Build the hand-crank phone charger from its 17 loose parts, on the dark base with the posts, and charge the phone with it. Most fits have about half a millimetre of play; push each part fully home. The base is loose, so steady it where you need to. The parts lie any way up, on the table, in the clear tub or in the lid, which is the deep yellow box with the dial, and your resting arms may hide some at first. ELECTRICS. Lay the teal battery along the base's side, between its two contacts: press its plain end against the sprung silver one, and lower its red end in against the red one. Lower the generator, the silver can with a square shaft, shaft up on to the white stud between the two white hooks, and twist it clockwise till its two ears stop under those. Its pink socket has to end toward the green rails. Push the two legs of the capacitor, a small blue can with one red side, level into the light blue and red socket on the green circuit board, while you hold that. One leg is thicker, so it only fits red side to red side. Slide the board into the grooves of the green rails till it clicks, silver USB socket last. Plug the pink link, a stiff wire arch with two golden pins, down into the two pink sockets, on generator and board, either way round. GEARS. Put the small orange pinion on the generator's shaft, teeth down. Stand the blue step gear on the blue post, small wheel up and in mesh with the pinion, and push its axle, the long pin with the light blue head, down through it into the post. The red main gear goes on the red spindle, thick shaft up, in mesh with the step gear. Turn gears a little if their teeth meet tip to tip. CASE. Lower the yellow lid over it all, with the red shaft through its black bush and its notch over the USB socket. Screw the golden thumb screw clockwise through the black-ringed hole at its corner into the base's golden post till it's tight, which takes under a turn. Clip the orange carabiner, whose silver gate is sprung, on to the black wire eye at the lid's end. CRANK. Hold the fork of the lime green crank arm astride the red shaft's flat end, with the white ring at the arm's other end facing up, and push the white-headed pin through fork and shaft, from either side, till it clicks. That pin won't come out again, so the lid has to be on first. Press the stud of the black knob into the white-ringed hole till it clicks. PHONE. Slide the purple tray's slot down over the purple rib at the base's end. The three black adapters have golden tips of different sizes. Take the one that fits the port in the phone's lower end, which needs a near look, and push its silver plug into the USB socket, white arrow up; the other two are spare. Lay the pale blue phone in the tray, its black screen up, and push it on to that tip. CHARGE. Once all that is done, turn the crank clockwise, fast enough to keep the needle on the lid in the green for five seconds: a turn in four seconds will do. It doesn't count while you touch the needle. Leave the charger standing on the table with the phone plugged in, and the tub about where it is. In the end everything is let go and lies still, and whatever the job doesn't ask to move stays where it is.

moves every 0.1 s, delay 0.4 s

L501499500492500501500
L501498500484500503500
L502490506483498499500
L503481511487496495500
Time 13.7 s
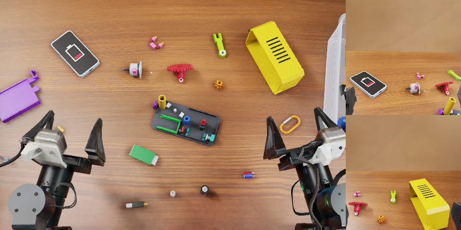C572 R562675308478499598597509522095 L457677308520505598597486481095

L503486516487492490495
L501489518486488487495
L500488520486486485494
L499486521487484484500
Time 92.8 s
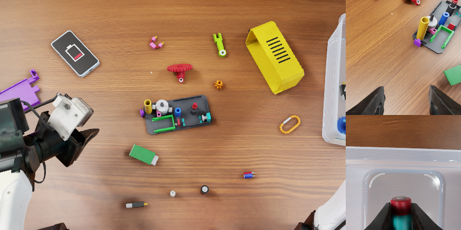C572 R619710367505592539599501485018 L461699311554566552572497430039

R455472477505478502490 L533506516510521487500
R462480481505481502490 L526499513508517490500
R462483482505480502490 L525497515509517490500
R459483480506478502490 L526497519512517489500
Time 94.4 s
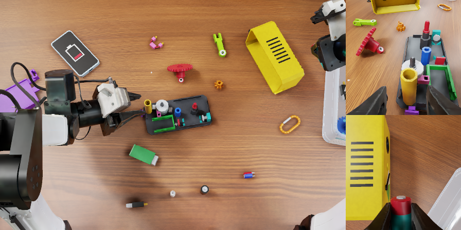C572 R584693352477587544591503542018 L487713327589536530531503405035

R464491479506481503490 L503503498
R463491478506480504490 L503502498
R461492476506479504490 L503501498
R465493477505481503490 L503501498
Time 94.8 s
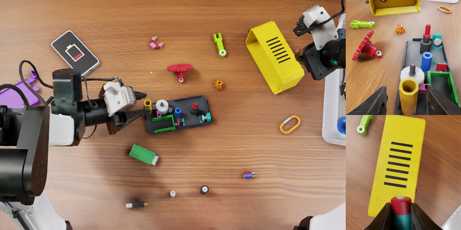C572 R574693347468585542581502558018 L490713327589535529531502405035

R463493476506480504490 L502501499
R461493474506479504490
R465494476505482504490
R463494476505480504490
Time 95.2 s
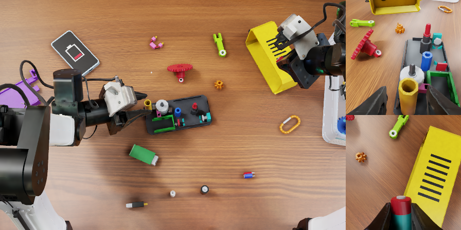C572 R563693343459583538569501572018 L490713327589535529531501405035

R462495475506479504490
R468496477505482504490
R467500476504481504490
R465503475504480504490
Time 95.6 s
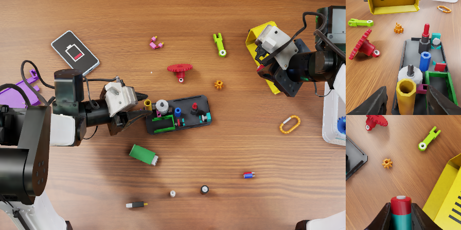C572 R553692338452582532555499583018 L491714327589536529530501405035

R468504476503482504490
R467509474503482505490
R466513474503481505490
R468514473502482504490
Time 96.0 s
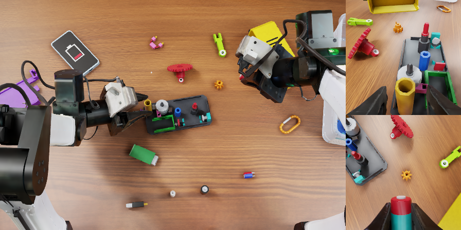C572 R542693334446580526539497592018 L491714327589536528530500405035

R468517473501481504490
R468523473500481504490
R469524472499482503490
R469525471499481503490
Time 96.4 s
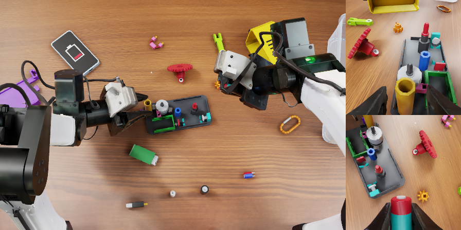C572 R532696330441578519522493597018 L491714327589536528530500405035

R471524472500481504490
R474523473499482504490
R484517476498487503490
R490516481498491503490
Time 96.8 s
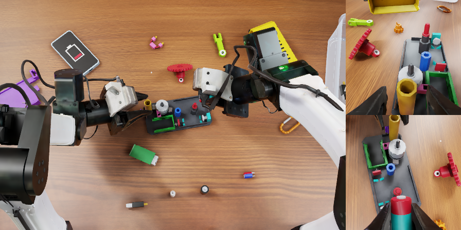C572 R521702325438577511505489599018 L491714327589536529530500405035

R494517484498494503490
R495521483497495502490
R497519482496495502490
R498515485497496502490
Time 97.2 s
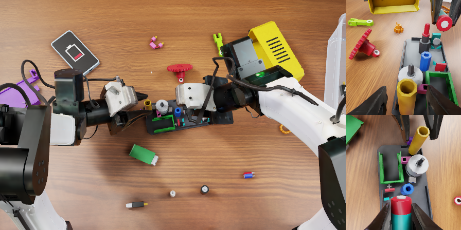C572 R513708321436577503490487599018 L491714327589536529530501405035

R499512488498497502490
R501514489497498502490
R502516489496498501490
R503518491497498500490
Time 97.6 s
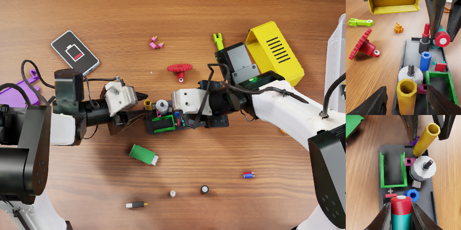C572 R511712321435576502487486598018 L491714327589536529530501405035

R504519492
R506518492498500498490
R508517492498500497490
R509516492497501496490
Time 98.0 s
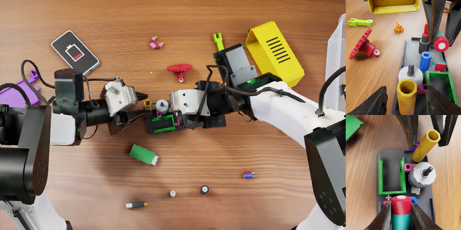C572 R509713321432573502486485598018 L491714327589536529530501405035

R510516492497501496490
R510516492497501496490
R510516492497501496490
R509515491497500496490
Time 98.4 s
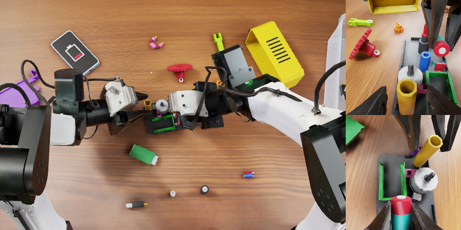C572 R508713321430572501485484598018 L491714327589536529530501405035

R509515491497500496490
R508515491497500496490 L500500500500500500465
R509515491497500496490 L500500500500500499465
R509515491497500496490 L500500500500499500484
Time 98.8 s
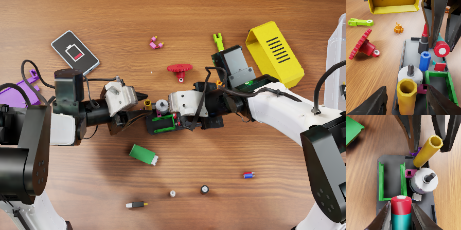C572 R508713321430572501485484597018 L491714327589536529530501405035

R509515491497501496490 L500500500500499500484
R509515491497501496490 L500501500500499500484
R509515491496501496490
R509515491496501496490
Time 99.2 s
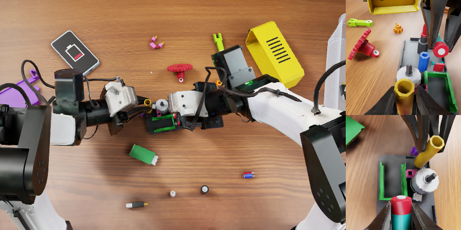C572 R508713321430572501484483597018 L491714327589535528530500405016

R509515491496501496490
R509515491496501496490
R509514492496501496490
R509514492496501496490
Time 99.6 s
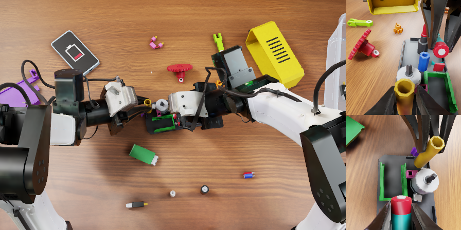C572 R507714321430571501484483597018 L491714327589535528530500405016

R509514492496501496490
R509514492496501496490
R504506496498501498490 L496507496496498501490
R499498500500500501490 L493514493492496502490
R501493499501501500490 L493514493493496502490
R504488498501501499490 L494513493493497502490
R507489496503503497490 L495513493493497502490
R510489495505504496490 L495513493493497502490
R509490495504504497490 L495513493494497502490
R506491498503503499490 L495513493494497502490
R501492500502501502490 L496512493494497502490
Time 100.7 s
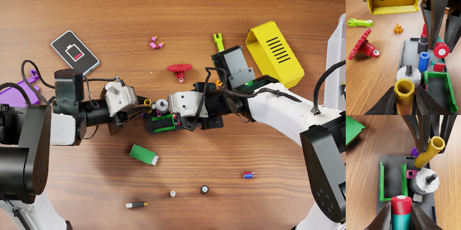C572 R508714320430572502484483597018 L491714327589535528530500405016

R499493501502500503490 L496512494494497502490
R499495500501500504490 L496511494495498502490
R499497499501500504490 L496511494495498501490
R498500497500499504490 L496511493494498501490
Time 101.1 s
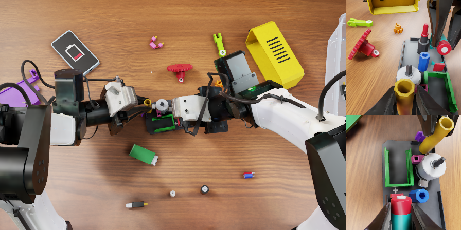C572 R511715319436576505487482597018 L491714327589535528530500405016

R498500496499499503490 L496511493494498501490
R498503496498499503490 L496511493494498502490
R499504496498499503490 L496511494495498502490
R499504496498499503490 L496511494495498502490
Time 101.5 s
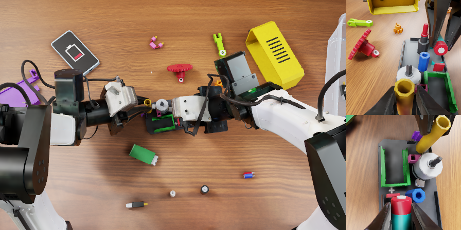C572 R511716320435576508487479597018 L491714327589535528530500405016

R500503497 L496511493495498501490
R501502497 L496511493495498501490
R502502498 L496511493495498501490
R502502498 L496511494495498502490
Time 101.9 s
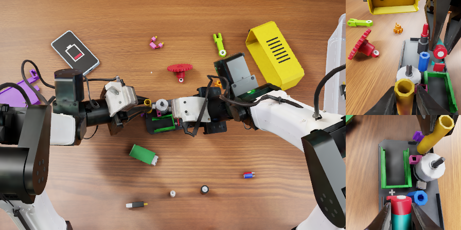C572 R511717320434575507487479597018 L491714327589535528530500405016

R502502498 L496511494495498502490
R502502498 L496511494495498502490
R502502498 L496511493495498501490
R502502498 L496511493495498501490
R502502498 L496511493494498501490
R501498500 L496511494495498502490
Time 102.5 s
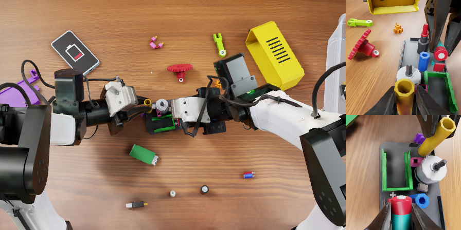C572 R510717320433574506486480597018 L491714327589535528530500405016

R499495501 L496511493495498502490
R499495501 L496511494495498502490
R499495501 L496511493495498501490
R499495501 L496511493495498501490
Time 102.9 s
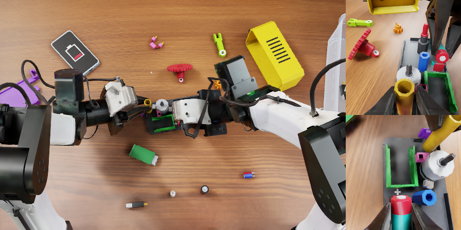C572 R511719319433574505487482597018 L491714327589535528530500405016

R499495501 L496511493494498501490
R499495501 L496511494495498502490
R499495502 L496511493495498502490
R499496502 L496511494495498502490
R499496502 L496511493495498501490
R499496502 L496511493495498501490
R499496502 L496511493494498501490
R500496502 L496511494495498502490
R500497501 L496511494495497502490
L496511494495498502490
L496511494495498501490
L496511493495498501490
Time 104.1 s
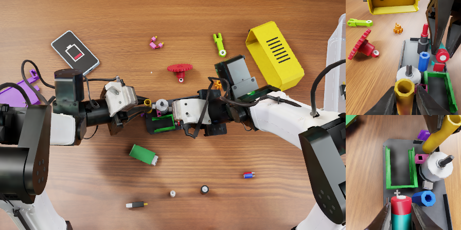C572 R511718319433574505487481597018 L491714327589535528530500405016

L496511493494498501490
R501503500500500499490 L496511493494498502490
R502505501500499498490 L496511493495498502490
R505506501 L496511494495498502490
R507507503500500497490 L496511493495498501490
R509507504500501497490 L496511493495498501490
R510508504500502497490 L496511493495498501490
R508507504500502497490 L496511494495497502490
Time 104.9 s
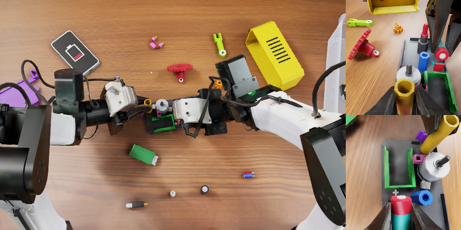C572 R511718319433574505487481597018 L491714327589535528530500405016

R507508503500501497490 L496511494495497502490
R506508502500501497490 L496510494495498501490
R506508503500501497490 L496510495495498501490
R506508503500501497490 L496510495495498501490
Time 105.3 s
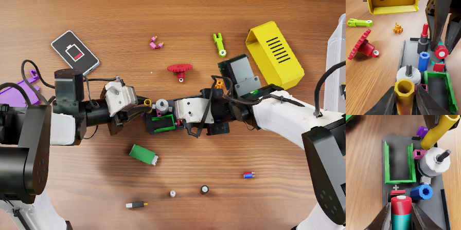C572 R512718320433574505487481597018 L491714327589535528530500405016

R506508503500501497490 L496511494495498501490
R506507502500501497490 L496511494495497502490
R505507502 L496511493494497502490
R505507502 L496511494495498501490
R505506502 L496510494495498501490
R504509501500502492490 L496511494495498501490
R503511500500502487490 L496511494495497502490
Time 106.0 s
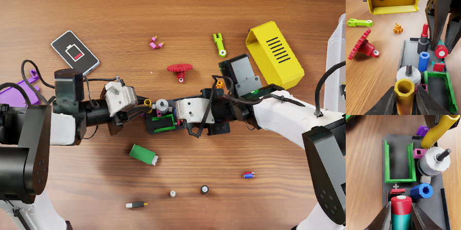C572 R512718320433574505486480597018 L491714327589535528530500405016

R503513502502502482490 L496511494495497502490
R504514502502503479490 L496511494495498501490
R503513501502503484490 L496510495495498501490
R502511500501503490490 L496510494495498501490
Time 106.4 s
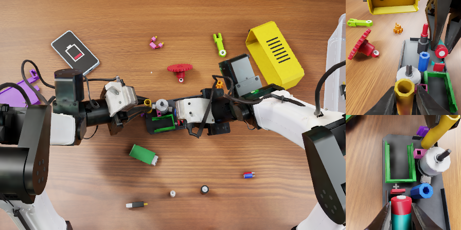C572 R512718319434575505485481597018 L491714327589535528530500405016

R501509498499502494490 L496511493495498501490
R500509497498502495490 L496511493495497502490
R500508498498502496490 L496511494495497502490
R500508498499502496490 L496510495495498501490
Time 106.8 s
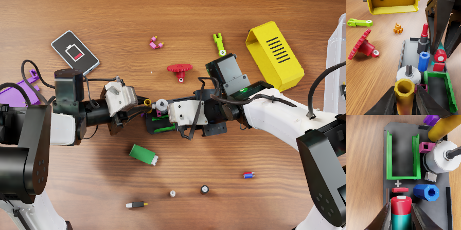C572 R512720319446584507482481596018 L491714327589535528530500405016

R500508498499501496490 L496510495495498501490
R500508497498501496490 L496511494495498501490
R500508497498501496490 L496511493495497502490
R500508497499501497490 L496511493494497502490
R501508497499501497490 L496510494495498501490
R501508496499501497490 L496510495495498501490
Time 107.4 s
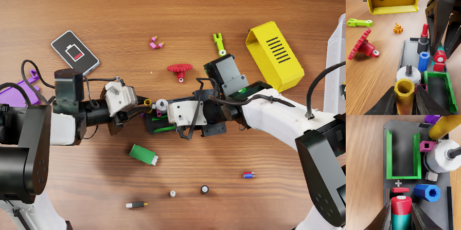C572 R512720319447584507482481597018 L491714327589535528530500405016

R501508496 L496510494495498501490
R501508496 L496511494495497502490
R500503499500500499490 L496511493494497502490
R499498501500500501490 L496511494495498501490
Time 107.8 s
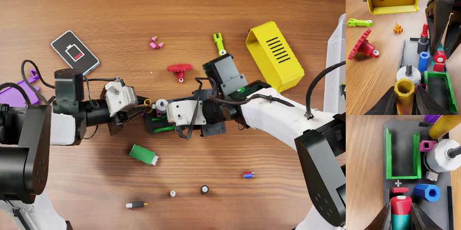C572 R512720319448585507483482597018 L491714327589535528530500405016

R498498500 L496510495495498501490
R498499500 L496510494495498501490
R498499500 L496511493495498501490
R498499500 L496511494494497502490
R498499500500500501514 L496511494495497502490
R498499500500500501505 L496511494495497501490
R498499500 L496511494495498501490
R498499501 L496511494494498501490
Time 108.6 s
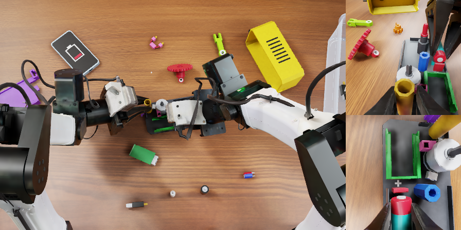C572 R512720319448585507483482597018 L491714327589535528530500405016

R498499500 L496510494495498501490
R498499500 L496511493495498502490
R498499500 L496511493495497502490
R498499500 L496511494495497502490
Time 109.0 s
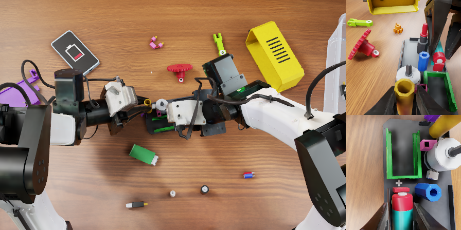C572 R512721319448585507484482597022 L491714327589535528530500405016

R498499499 L496510494495498501490
R498491499 L496510495495498501490
R498482498501499501500 L496510494495498501490
R499478497 L496511493495498501490
R498473498501499501500 L496511493495497502490
R496473500502499503500 L496511494495497502490
R493476502503499504500 L496510495495498502490
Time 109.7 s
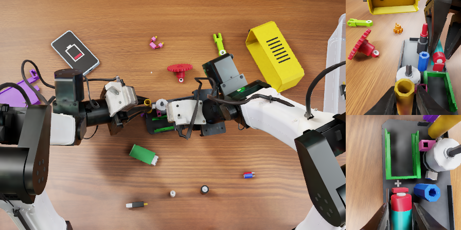C572 R512720320448585507484482597022 L491714327589535528530500405016

R493480501503498504500 L496510495495498501490
R493481500502498504500 L496510494495498501490
R493481500502498504500 L496511493495498501490
R493481501502498504500 L496511493495498502490
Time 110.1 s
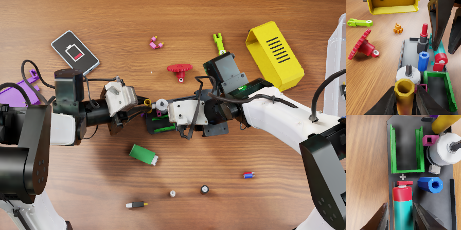C572 R514719318451587506484484597022 L491714327589535528530500405016

R492483502503498505500 L496511494495497502490
R494488500502498504500 L496511494495498502490
R496495498500498503500 L496511494495498501490
R497498498 L496511494495498501490
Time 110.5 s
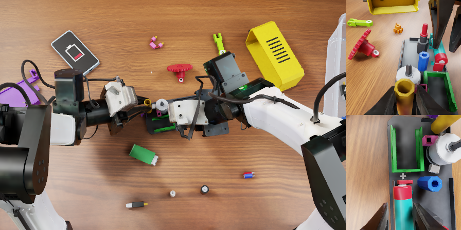C572 R514718318451587506484484597022 L491714327589535528530500405016

R498499498 L496511493494498501490
L496511493494498502490
L496511493495497502490
L496511494495498502490
